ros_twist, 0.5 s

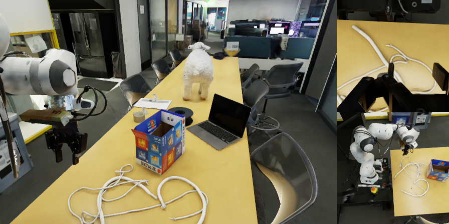R 377 199 279, -30 -6 -95, -8 100 -4, 60. Camera -7 -272 706, 85 27 -44, 30 -95 -1

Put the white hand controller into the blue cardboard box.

twist: {linear: {x: -0.129, y: 0.051, z: -0.054}, angular: {x: 0.00, y: 0.12, z: 0.09}}
gripper: {position: 0.060}
